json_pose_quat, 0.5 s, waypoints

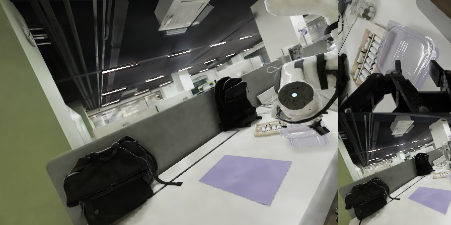R 294 -127 130, 23 -79 -56, -57 36 -74, 41. Camera 53 587 430, 88 -47 -6, -45 -80 -39
{"arm": {"position": [0.294, -0.127, 0.130], "rotation": [0.042, 0.320, -0.824, 0.465], "gripper": 0.041}}

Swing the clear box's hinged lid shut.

{"arm": {"position": [0.290, -0.122, 0.144], "rotation": [0.043, 0.319, -0.833, 0.451]}}
